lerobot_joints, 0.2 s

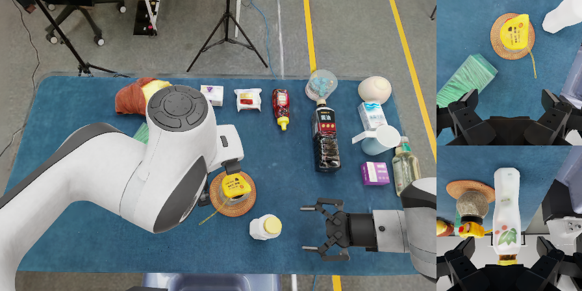R joints -17 -4 -12 -156 50 104 -19, 311 -225 176, -1 86 -50, -100 0 0, 85. L joints -5 -16 -21 -140 -7 124 5, 398 48 273, -1 0 -100, -94 -33 1, 85. Camera 258 -5 857, 36 2 -93, 7 -100 1
{"right_j1.pos": -17.1, "right_j2.pos": -4.0, "right_j3.pos": -12.4, "right_j4.pos": -155.7, "right_j5.pos": 50.2, "right_j6.pos": 104.2, "right_j7.pos": -19.3, "right_grip.pos": 100, "left_j1.pos": -5.2, "left_j2.pos": -16.4, "left_j3.pos": -21.0, "left_j4.pos": -139.7, "left_j5.pos": -7.2, "left_j6.pos": 123.9, "left_j7.pos": 4.6, "left_grip.pos": 100}

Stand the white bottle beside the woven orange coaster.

{"right_j1.pos": -17.1, "right_j2.pos": -3.5, "right_j3.pos": -12.5, "right_j4.pos": -155.5, "right_j5.pos": 50.2, "right_j6.pos": 104.4, "right_j7.pos": -19.5, "right_grip.pos": 100, "left_j1.pos": -5.2, "left_j2.pos": -16.4, "left_j3.pos": -21.0, "left_j4.pos": -139.7, "left_j5.pos": -7.2, "left_j6.pos": 123.9, "left_j7.pos": 4.6, "left_grip.pos": 100}
